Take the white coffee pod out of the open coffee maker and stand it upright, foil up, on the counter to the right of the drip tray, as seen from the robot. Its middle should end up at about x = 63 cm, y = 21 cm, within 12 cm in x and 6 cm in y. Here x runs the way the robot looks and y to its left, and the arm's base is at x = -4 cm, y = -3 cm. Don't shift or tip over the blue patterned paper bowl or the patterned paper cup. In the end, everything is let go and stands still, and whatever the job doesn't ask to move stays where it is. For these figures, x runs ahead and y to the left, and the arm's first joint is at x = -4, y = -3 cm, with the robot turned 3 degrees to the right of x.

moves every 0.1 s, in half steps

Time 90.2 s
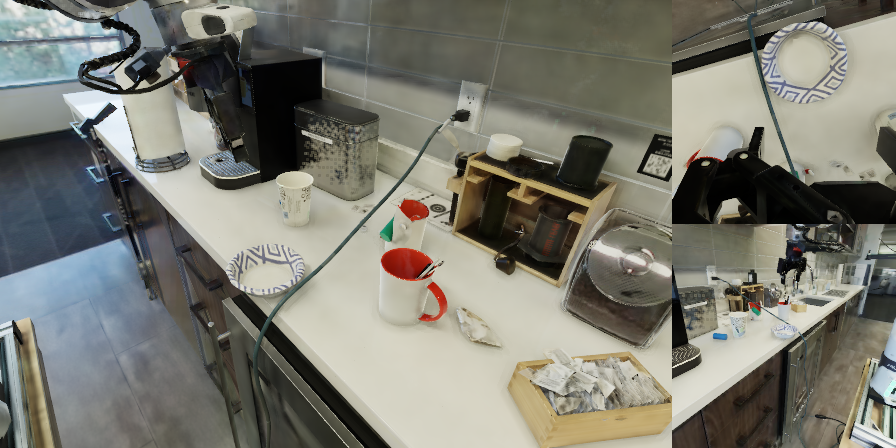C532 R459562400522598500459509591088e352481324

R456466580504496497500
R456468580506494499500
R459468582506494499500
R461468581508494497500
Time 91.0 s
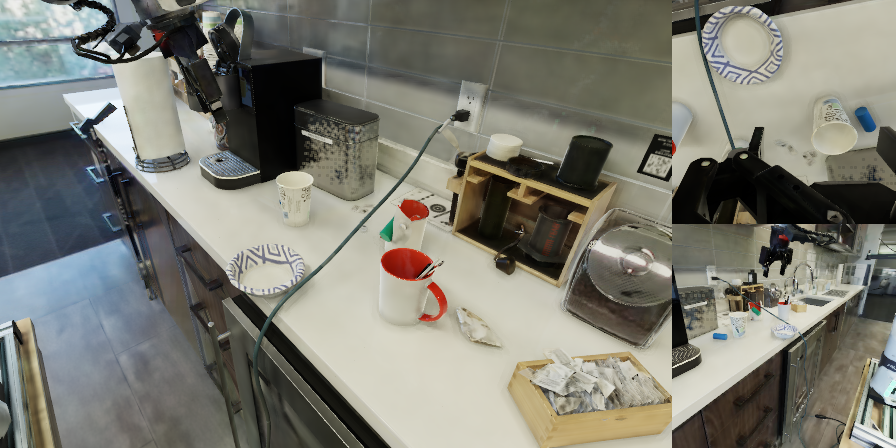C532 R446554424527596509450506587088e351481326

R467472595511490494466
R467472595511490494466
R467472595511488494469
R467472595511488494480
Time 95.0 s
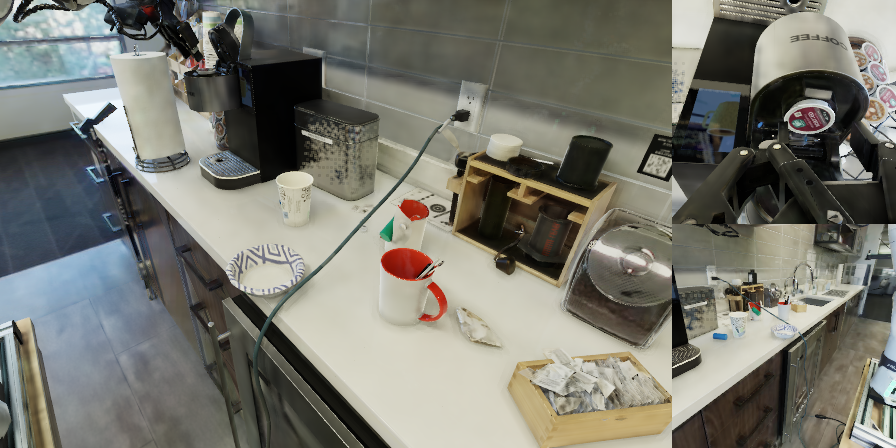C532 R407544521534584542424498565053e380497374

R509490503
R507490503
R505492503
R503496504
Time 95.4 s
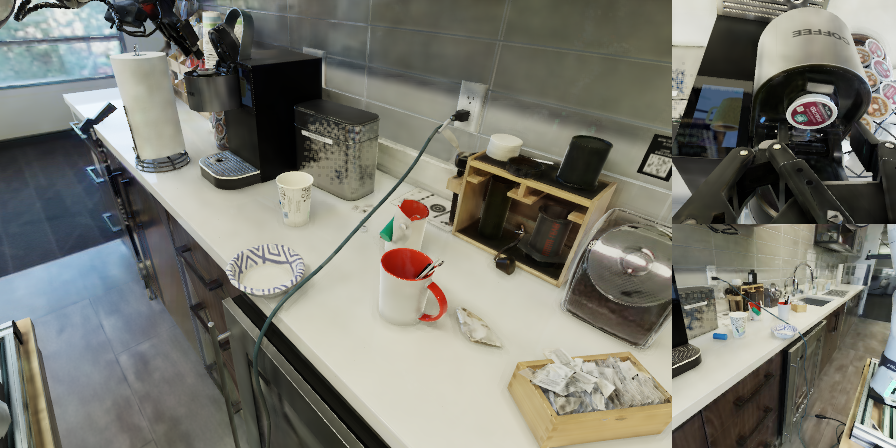C532 R408543522535584541425499566053e380497375

hold
hold
hold
hold
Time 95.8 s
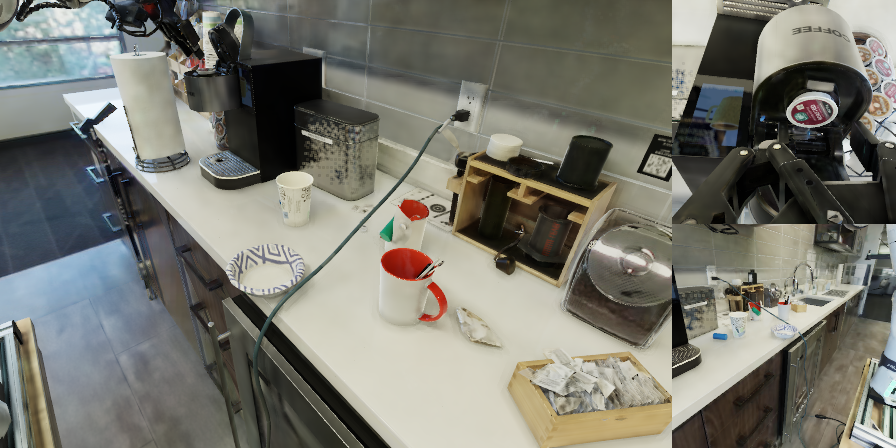C532 R408543522536584540425500566053e380498376

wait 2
R508508509
R517516517
R523524527
R525528530
R521530531
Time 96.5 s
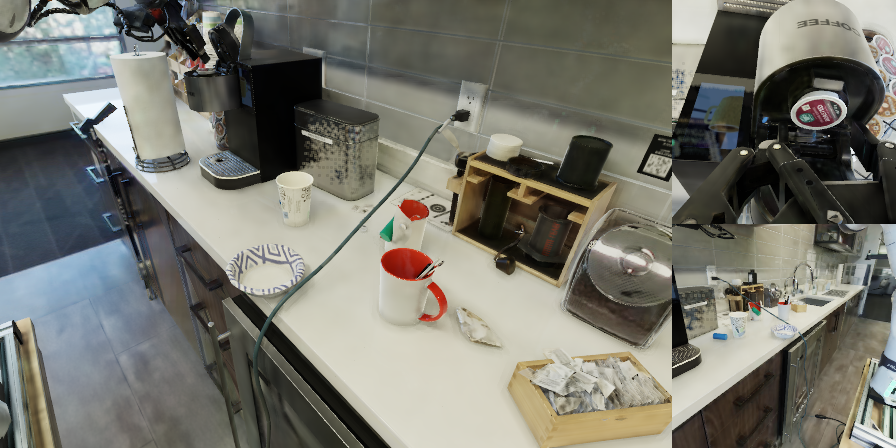C532 R412546524536584540426500567053e381500378

R517528528
R509518521
R505514515
R502512512
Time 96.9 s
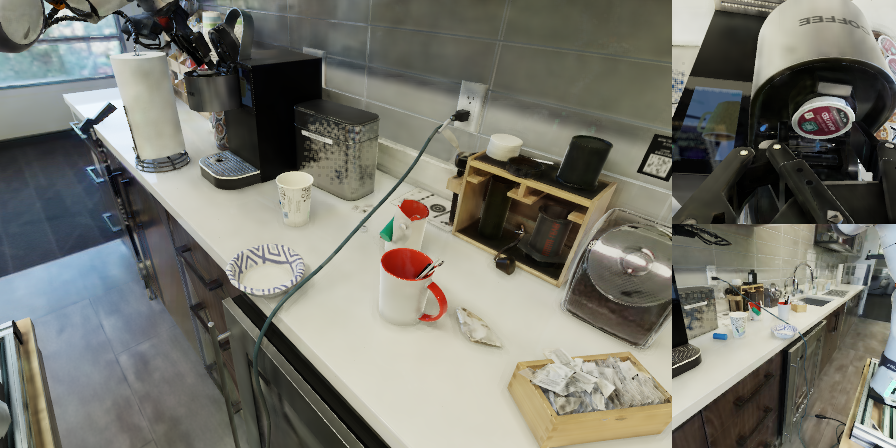C532 R413550526536585539426500567053e382503381

R500510510
R500512510
R500514510504496499500
R500514510504496499500
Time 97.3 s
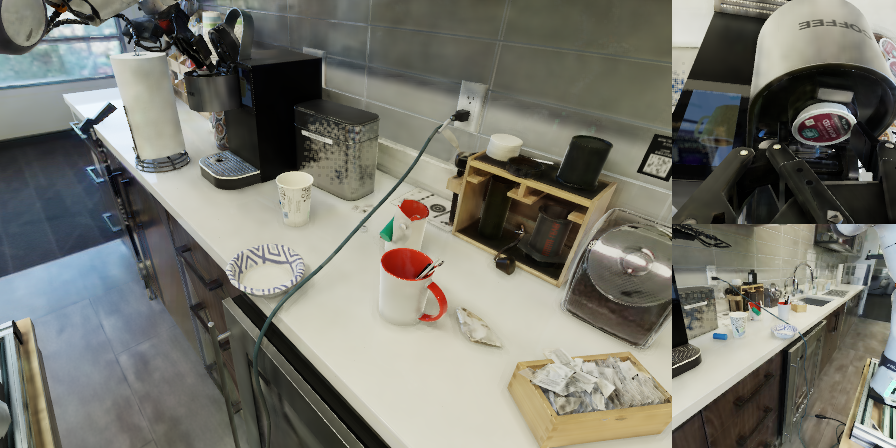C532 R413552527536585539426501567053e382503381

R501514508504496499500
R501512506
R501512504
R501512504504498499460
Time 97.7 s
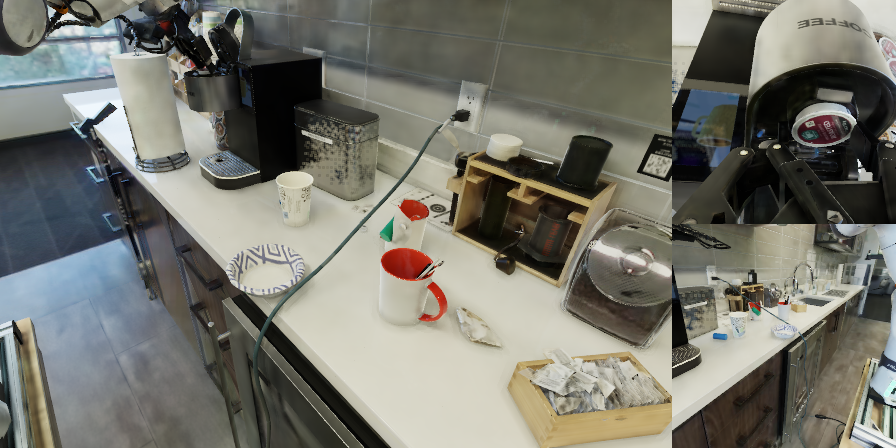C532 R413552527536585539426501567051e382504382

R501512504504498499460
R501512504504498499460
R502512502502498500460
R502512500502498500460
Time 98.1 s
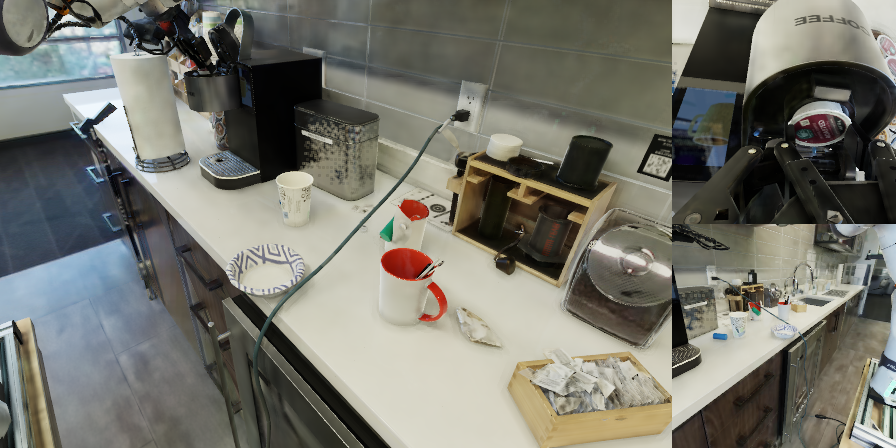C532 R413552528536584540425500567044e382504382

R500512498502498500460
R499512496
R501512496
R501512496
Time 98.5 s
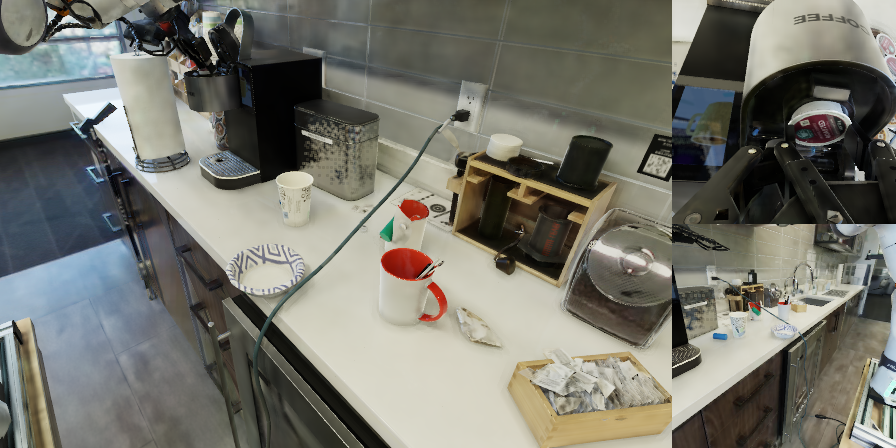C532 R413552528536584541425500566044e382503381

R501512494
R501512494
R501512494
R501512494
R501512494
R501512494
R501512494
R501512494
R501512494
R501494494
R501478494
R501458494
R501438494
R503414491
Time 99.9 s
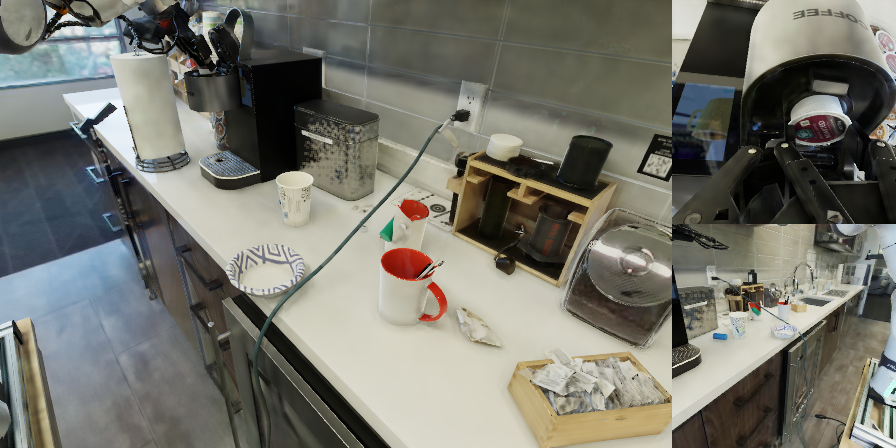C532 R413550528536583541425500567044e382503381

R504396487
R519404467
R534422446
R547450426494496503490
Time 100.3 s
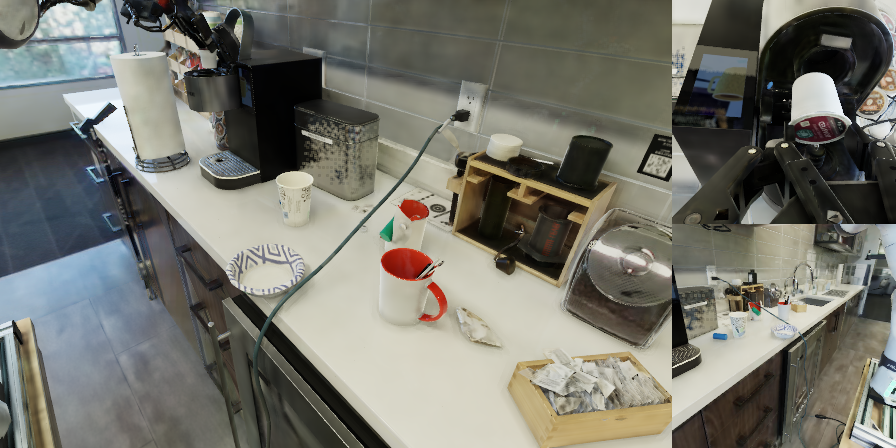C532 R417538526537583542426499567044e382501379

R550472411494496503490
R545486403494494501490
R539492402496492501490
R534496399496492501490
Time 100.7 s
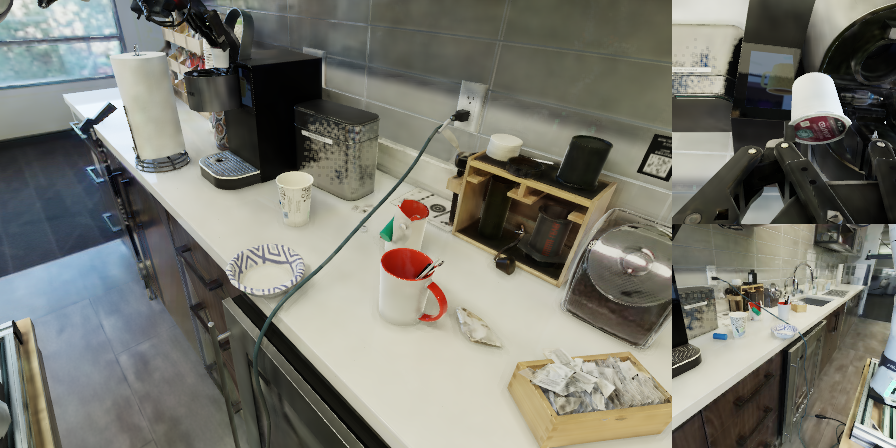C532 R428537516537583541426499567044e383495371

R532496399496490501490
R532502399498490500490
R531506402498488500490
R529518404498488498490
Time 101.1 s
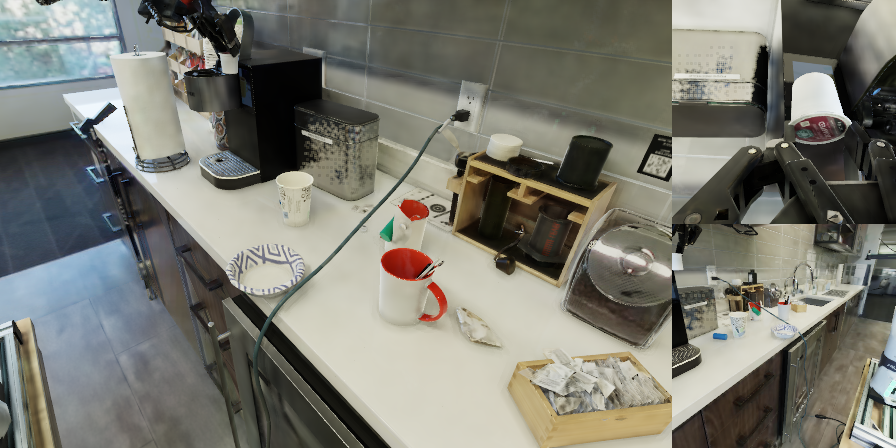C532 R436539504535584542424499565044e381490361

R528526408498488498490
R525540415498488498490
R524548421500488498490
R519558430500488498490
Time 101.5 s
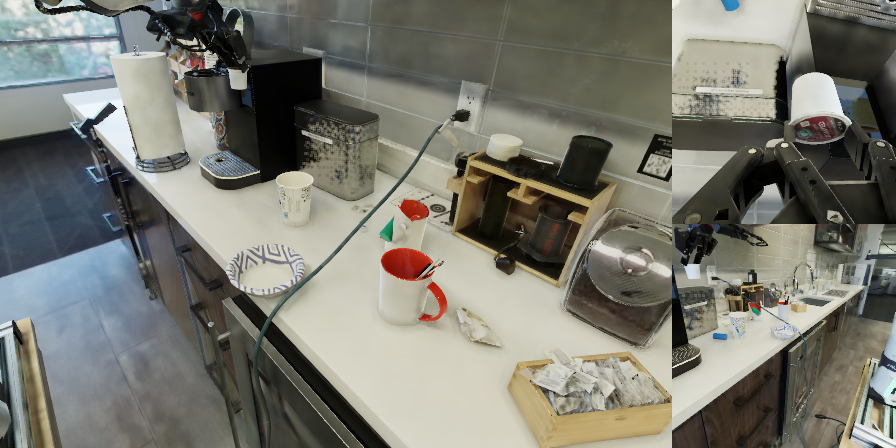C532 R442546494533584543422499562044e379487355

R516562439500488498490
R510568448500488498490
R505570457500488498490
R502572465500488498490
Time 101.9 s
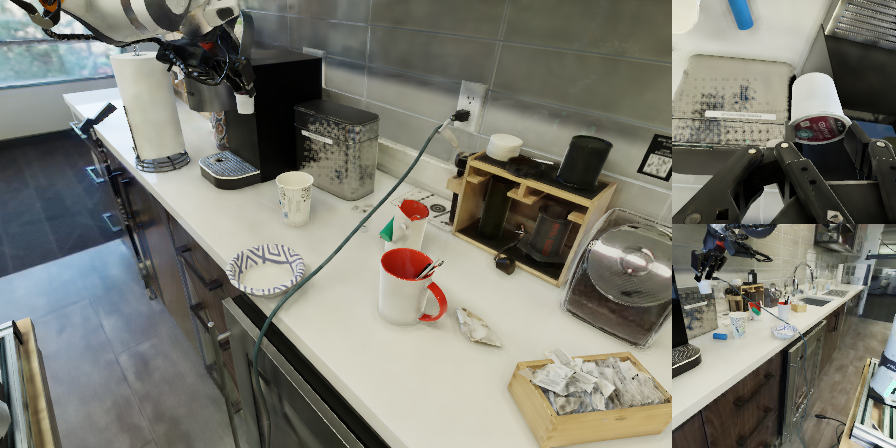C532 R446559487531584543420499559044e379486353

R499572472500488498490
R499574480502488498490
R498576488502488498490
R501580494502488498490
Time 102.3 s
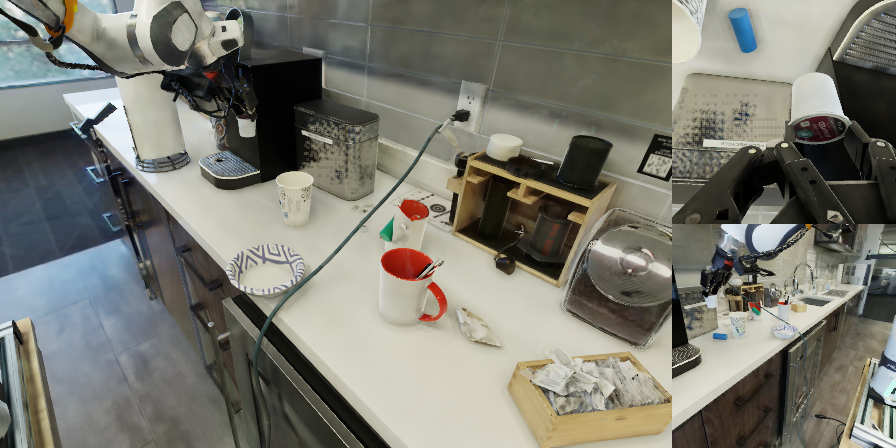C532 R446572484530584545418499557044e381486353

R504582497502490498490
R504582501502490498490
R505582503502492498490
R503582506
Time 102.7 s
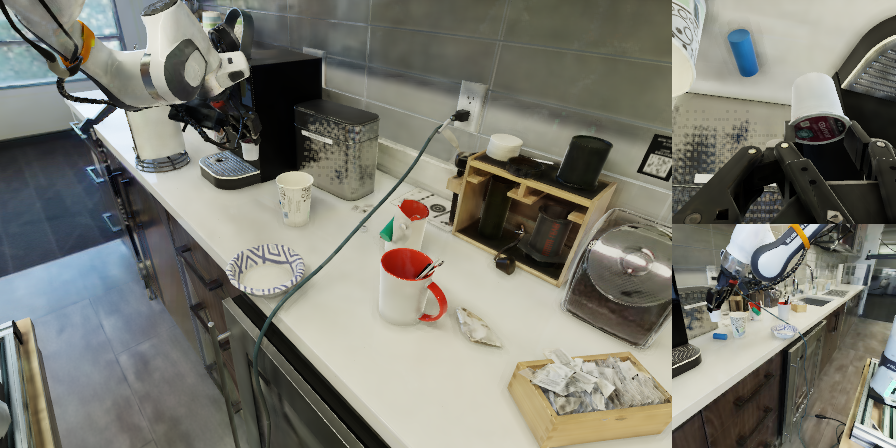C532 R448587482529584545415500553044e386489356

R499582508
R498582511
R496582511
R496576513
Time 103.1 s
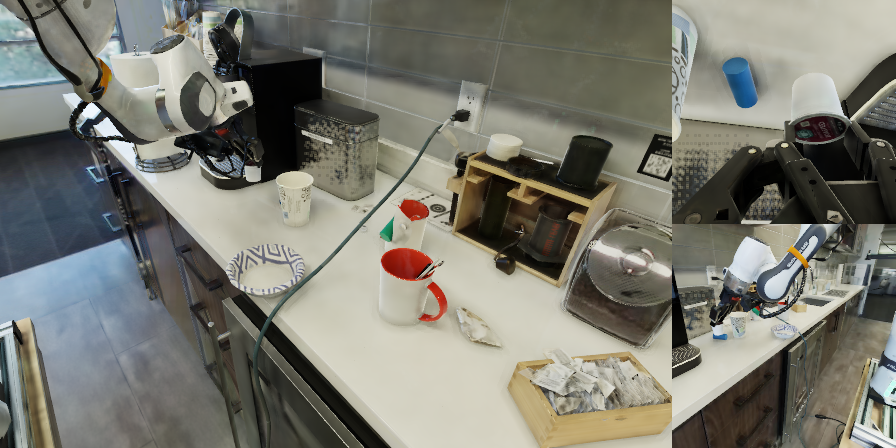C532 R448601482528584545415500553044e390493361

R498564512
R498550514
R500538514
R503526516
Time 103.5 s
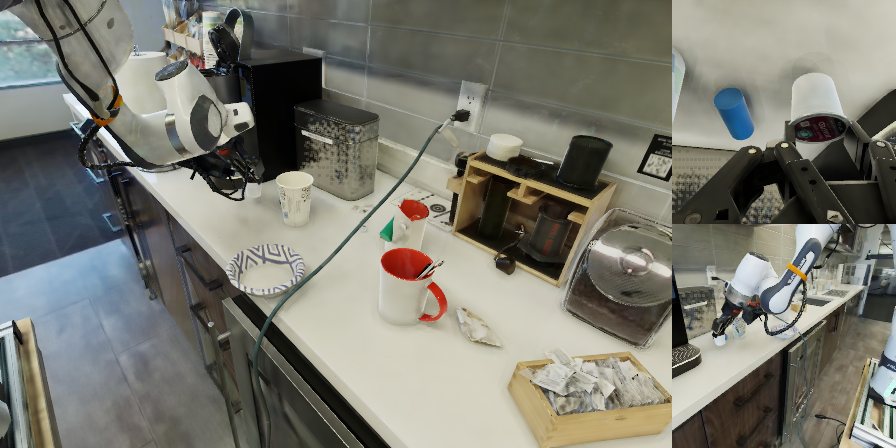C532 R447612481528585545415500552044e393496366

R503518516
R503512518
R505508519
R505506519
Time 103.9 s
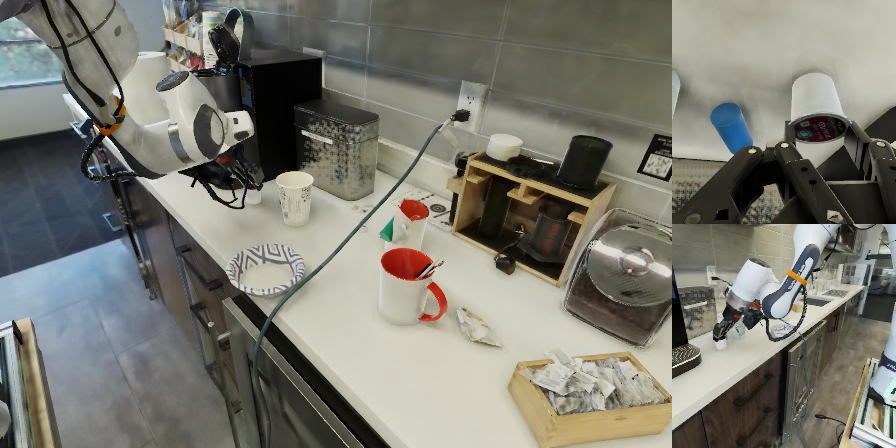C532 R447616481528585545415500553044e393498368

R506506521
R506506521
R505504519
R505504519
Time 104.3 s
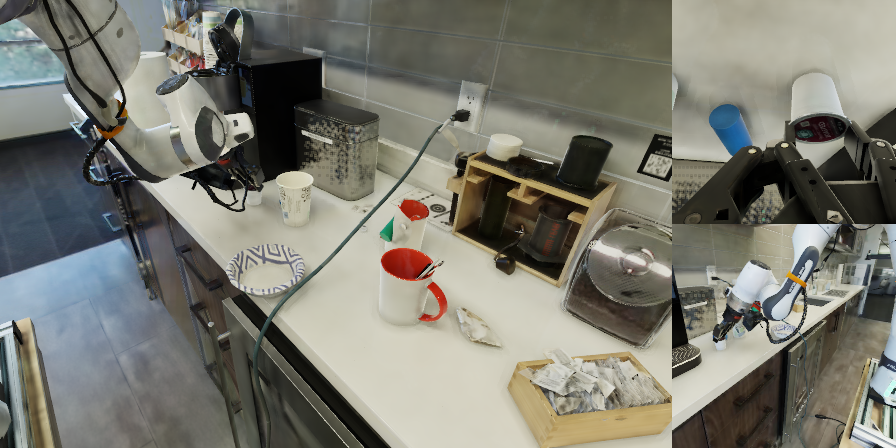C532 R447616481528584546415500553044e393498369

R505504517
R505504517
R505504517
R505504517
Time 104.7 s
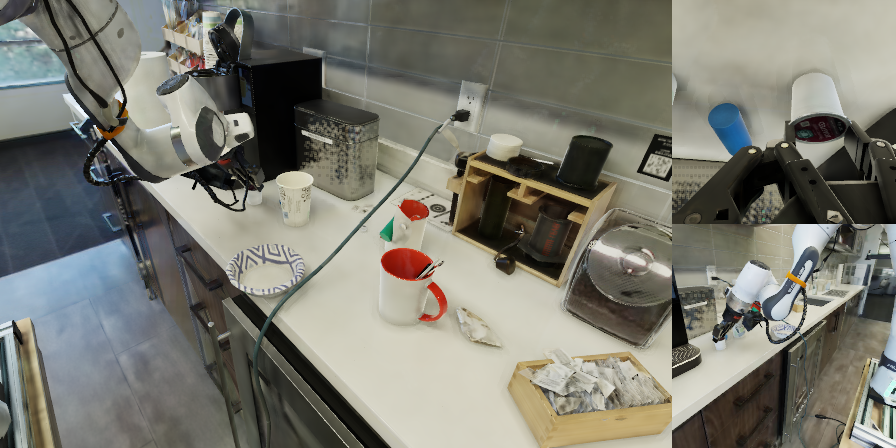C532 R447616482528584546415500552044e393499370

R505504515
R502504510
R501504506
R501504504
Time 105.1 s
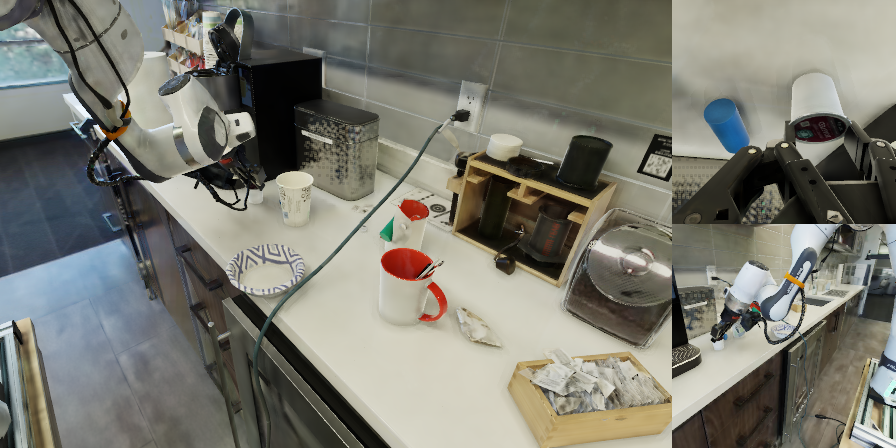C532 R447616483528584547415500552044e393499370

R500504500
hold
R500504498
R500504498
R500504498498500500525
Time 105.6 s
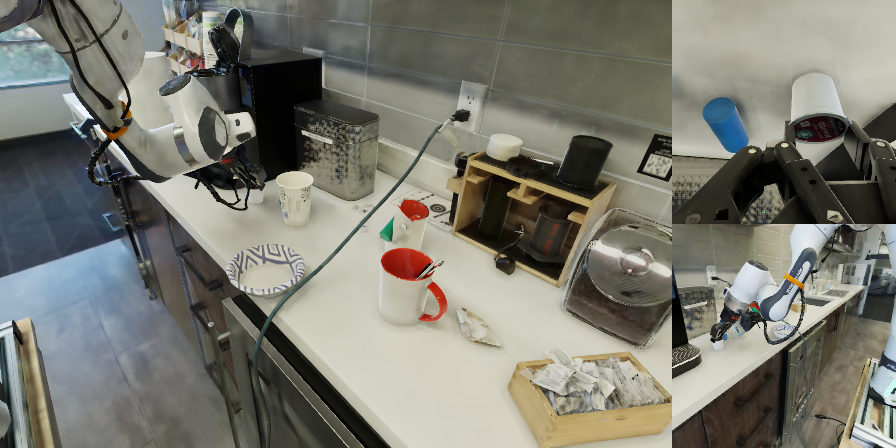C532 R448616483529584547415500552044e394500371

R500502498498502500525
R500502498498502500525
R500496498498500500517
R502472498500500498507
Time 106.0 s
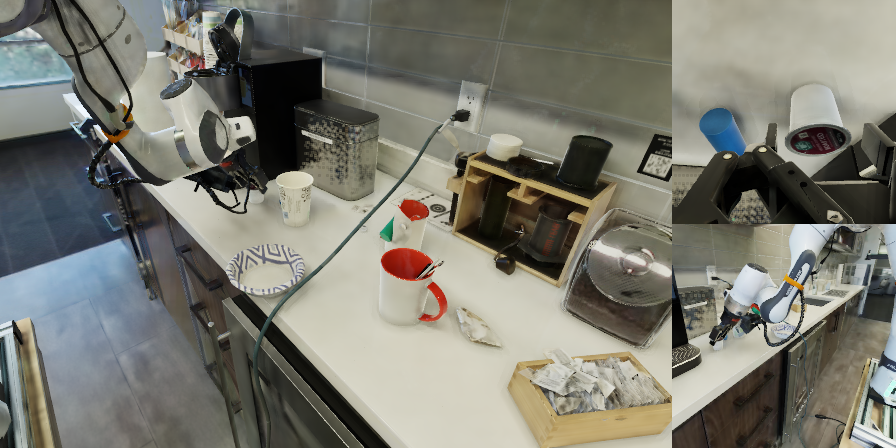C532 R447619483528584546415499552069e394500371

R501456496
R493428481
R484404466
R475382447498500498520
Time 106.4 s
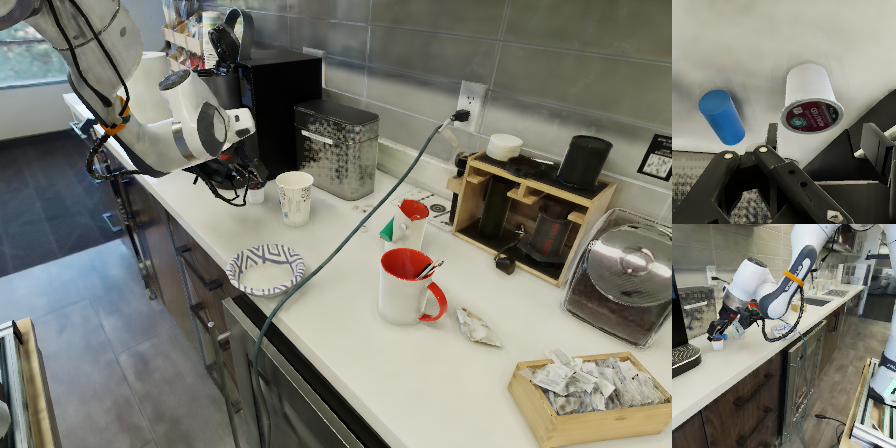C532 R447612485528583548415498553070e393498368

R466374427496500499520
R462388419496498499516
R462408419493498497506
R471442432493498497500
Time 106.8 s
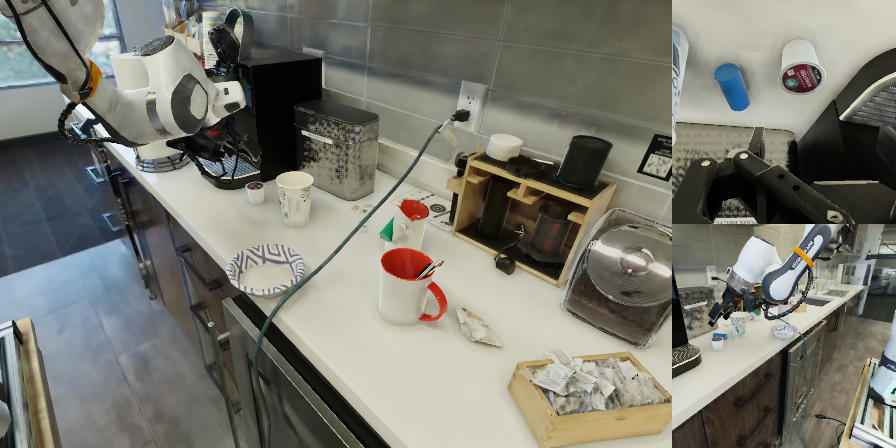C532 R444597480528583548416497554088e387490359

R479468445493498497500
R485484458493496497500
R490490465495496497500
R493490469
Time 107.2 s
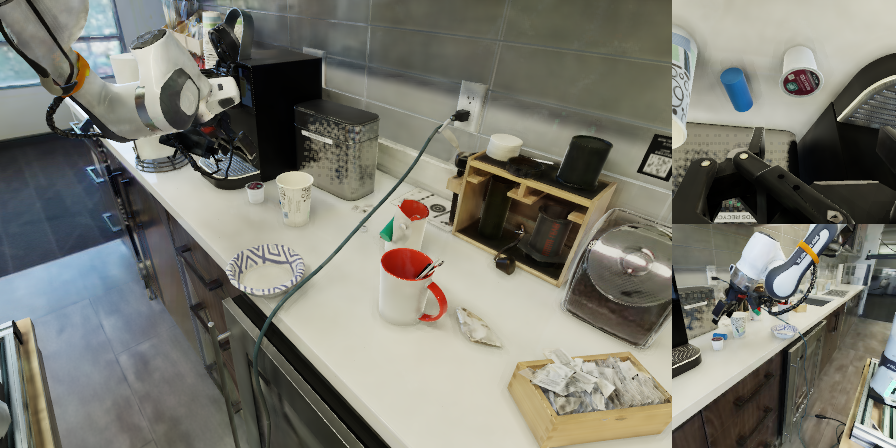C532 R442596477528584547415498553088e384488356

R494488473
R494486477
R495488483
R496492488
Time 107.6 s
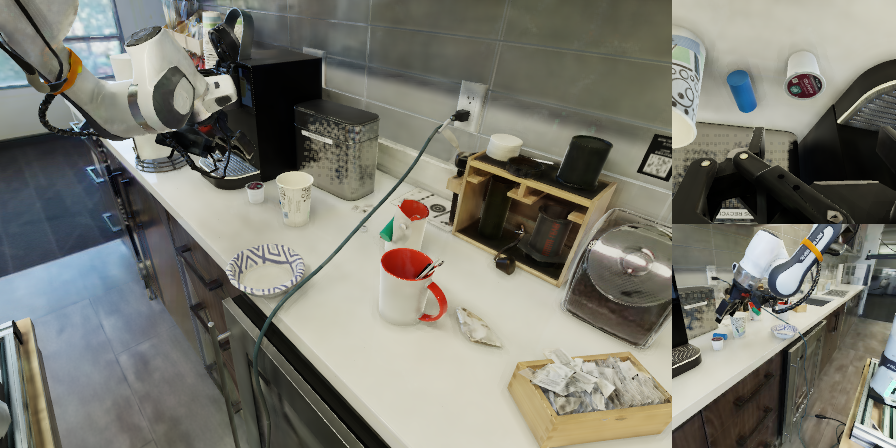C532 R441594474529584547415500552088e383487354

R497498494
hold
R503504504
R503502506
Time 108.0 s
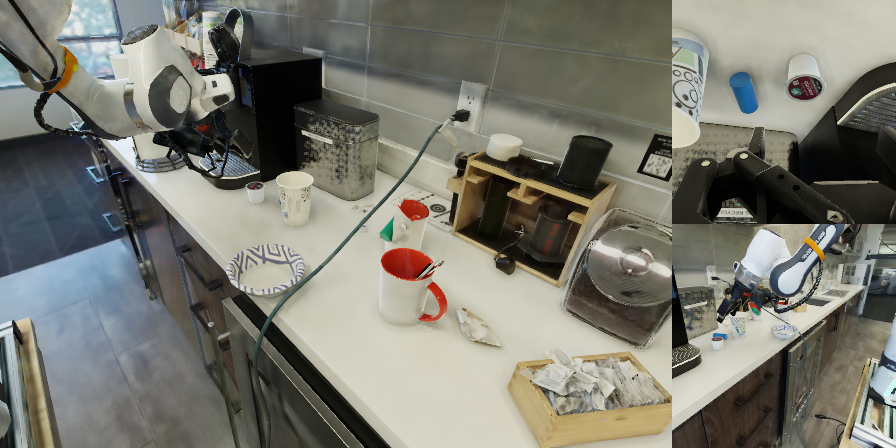C532 R441594473529584546415500552088e382487353

R503502506
R503502506
R503502506
R503502506
R503502506
R503502506
R503502506
R503502506
R503500508
R501500506
R501500504
hold
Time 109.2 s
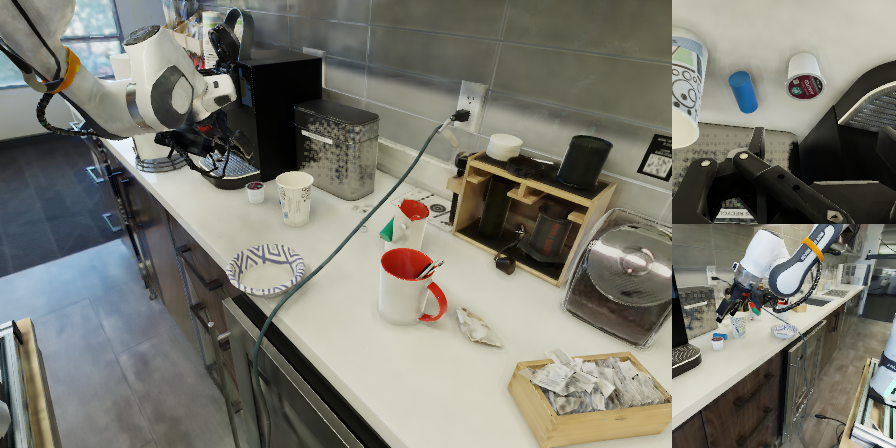C532 R441594473529584546415500553088e382487353

hold
hold
hold
hold
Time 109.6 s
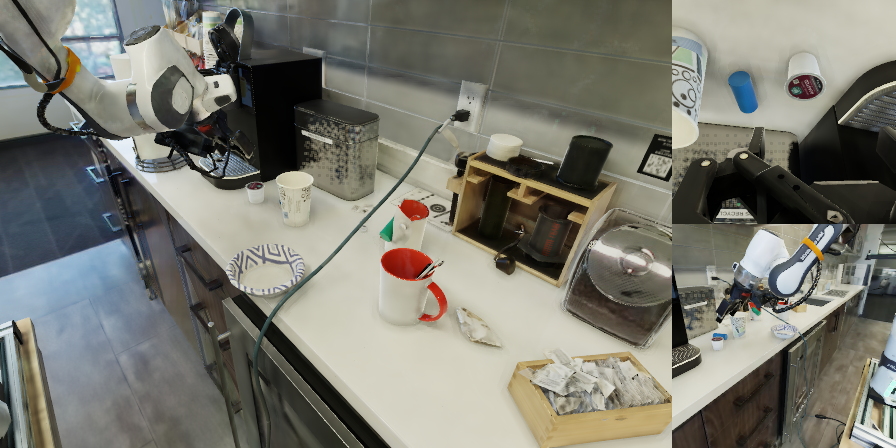C532 R441594473528584546415500553088e382487353

hold
hold
hold
hold
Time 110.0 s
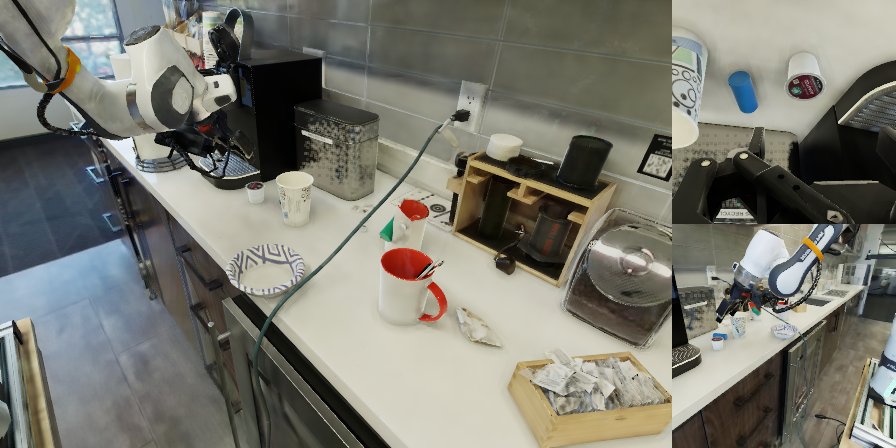C532 R441594473528584546415500553088e382487353

hold
hold
hold
hold
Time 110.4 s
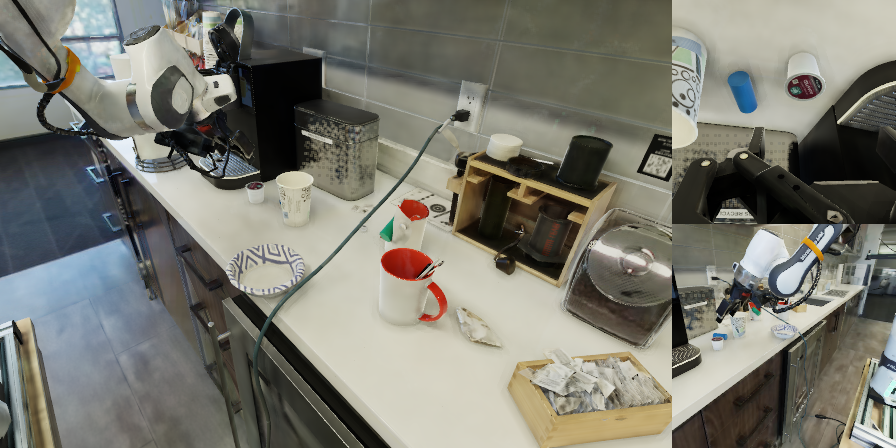C532 R441594474528584547415500552088e382487353

done
